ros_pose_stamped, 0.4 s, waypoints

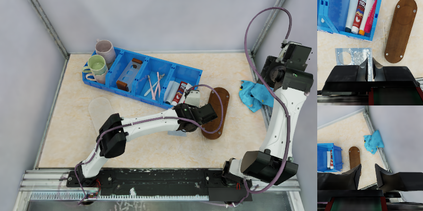R 309 -431 316, 67 -27 -69, -38 -92 0, 47. L 242 -135 120, 67 -9 -74, -12 -99 1, 11. Camera -159 -26 964, 49 2 -87, 0 -100 -3
right_pose: {position: {x: 0.3090, y: -0.4311, z: 0.3158}, orientation: {x: 0.902, y: -0.179, z: 0.384, w: 0.075}}
right_gripper: {position: 0.0467}
left_pose: {position: {x: 0.2423, y: -0.1350, z: 0.1200}, orientation: {x: 0.932, y: -0.052, z: 0.359, w: 0.027}}
left_gripper: {position: 0.0109}

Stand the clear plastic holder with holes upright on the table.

right_pose: {position: {x: 0.3090, y: -0.4311, z: 0.3159}, orientation: {x: 0.902, y: -0.179, z: 0.385, w: 0.075}}
right_gripper: {position: 0.0457}
left_pose: {position: {x: 0.2349, y: -0.1516, z: 0.1151}, orientation: {x: 0.926, y: -0.037, z: 0.375, w: 0.007}}
left_gripper: {position: 0.0000}
